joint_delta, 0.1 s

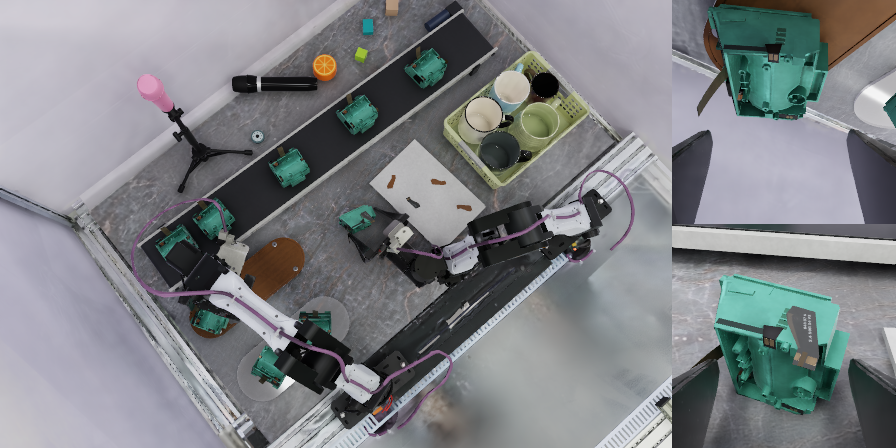R joints 70 139 58 83 62 -3, 306 83 43, 99 13 0, 13 -99 0, 83. L joints 16 115 96 -68 -10 72, 353 471 110, 0 17 -99, -83 -55 -10, 83. Camera 138 300 1402, 15 -12 -98, -62 -78 0

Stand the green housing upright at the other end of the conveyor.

R500501500499498501501 L500500500500500500501
